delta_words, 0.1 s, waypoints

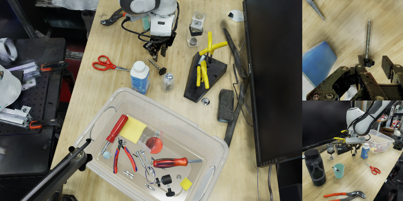R 33 736 563, -3 99 -11, 77 9 63, 35. Camera 815, 0 89 45, 100 0 0

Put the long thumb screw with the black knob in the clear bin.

R left 2 near 1 tipaway 0 close 1
